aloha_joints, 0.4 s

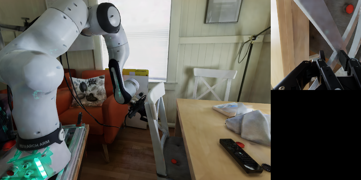R joints 48 46 -5 -115 -95 135 64, 515 307 -41, 72 -32 -61, -58 21 -79, 33. Camera 233 -433 419, 18 93 -31, 98 -19 -1
[0.845, 0.796, -0.083, -2.011, -1.653, 2.361, 1.123, 0.38]

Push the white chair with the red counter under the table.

[0.804, 0.823, -0.116, -1.971, -1.676, 2.391, 1.084, 0.37]
